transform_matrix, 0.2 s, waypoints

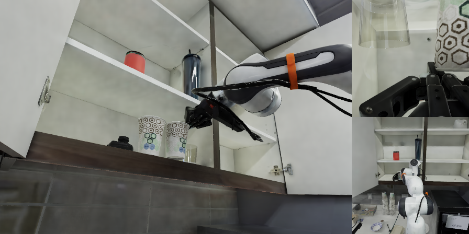R 718 54 792, 91 8 -40, -5 100 6, 4. Camera 207 505 542, 72 -57 40, -63 -77 4
matrix: -0.407 -0.055 0.912 0.718 0.037 0.996 0.076 0.054 -0.913 0.065 -0.403 0.792; gripper: 0.004

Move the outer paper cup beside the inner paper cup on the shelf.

matrix: -0.404 -0.053 0.913 0.722 0.041 0.996 0.076 0.055 -0.914 0.068 -0.400 0.795; gripper: 0.000
